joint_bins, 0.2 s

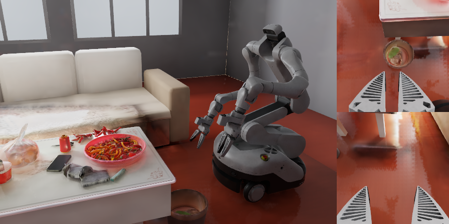R joints -67 0 -1 -102 -1 -54 0, 435 -228 -185, 51 0 -86, 2 -100 2, 119. L joints 11 59 29 -84 -83 79 19, 588 412 83, 36 -3 -93, -9 -100 0, 35. Base. Camera 1354 1649 836, -33 -88 -34, -94 35 0

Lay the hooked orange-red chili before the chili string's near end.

128 128 128 128 128 128 128 253 127 129 128 128 128 126 127 76 128 128 128
